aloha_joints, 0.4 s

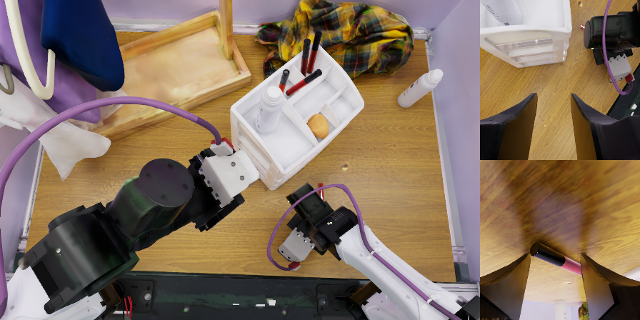R joints 36 82 38 -44 9 -106, 214 -222 12, 12 -10 -99, 63 78 0, 57. L joints -51 78 91 -48 4 3, 228 15 311, 45 -67 -58, -83 -56 0, 39. Camera 146 -4 826, 24 0 -97, 2 -100 1
[-0.884, 1.360, 1.588, -0.844, 0.077, 0.054, 0.45, 0.622, 1.429, 0.667, -0.761, 0.158, -1.843, 0.66]

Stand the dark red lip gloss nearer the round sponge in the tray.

[-0.884, 1.360, 1.588, -0.844, 0.077, 0.054, 0.44, 0.619, 1.426, 0.675, -0.779, 0.160, -1.846, 0.00]
